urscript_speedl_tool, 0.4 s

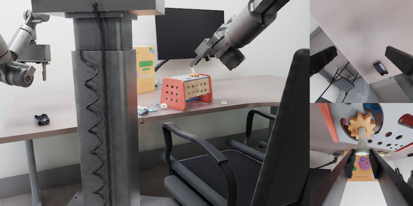R 208 152 1475, -57 75 34, -51 0 -86, 26. L -607 199 1342, -2 100 -2, 99 2 -13, 96. Camera 369, 0 24 97, 100 1 0

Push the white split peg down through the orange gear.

speedl(in_tool([0.003, -0.001, 0.009, 0.00, 0.00, 0.00]), a=5) # right
rq_move(255) # right
speedl(in_tool([0.000, 0.000, 0.000, 0.00, 0.00, 0.00]), a=5) # left
rq_move(0) # left
